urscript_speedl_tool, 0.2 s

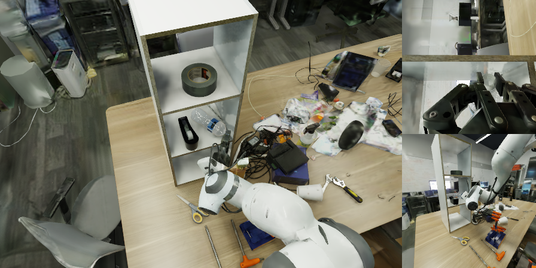R 109 875 605, 27 3 96, 0 100 -3, 25. Camera 1264, -1 82 57, 100 1 0

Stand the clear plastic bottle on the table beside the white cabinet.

speedl(in_tool([0.007, -0.018, -0.012, 0.00, 0.00, 0.00]), a=5)
rq_move(255)
